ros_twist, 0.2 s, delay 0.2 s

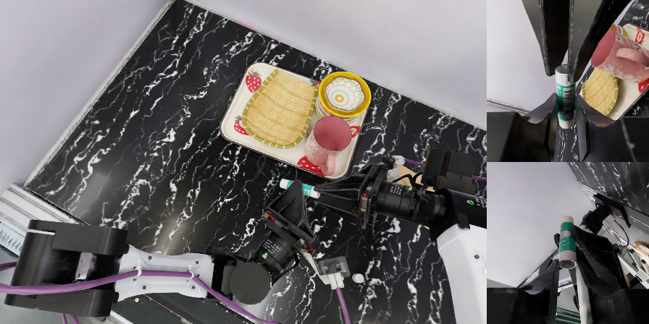R 322 -66 219, -7 90 -43, -57 -39 -72, 18. L 310 -29 204, 98 -19 6, -2 -43 -90, 19. Camera 148 1 766, 28 15 -95, 47 -88 0

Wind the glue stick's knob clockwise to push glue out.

right_twist: {linear: {x: 0.003, y: -0.012, z: -0.015}, angular: {x: -0.12, y: 1.33, z: -0.64}}
right_gripper: {position: 0.000}
left_twist: {linear: {x: 0.003, y: 0.000, z: 0.003}, angular: {x: -0.04, y: -0.02, z: 0.00}}
left_gripper: {position: 0.000}
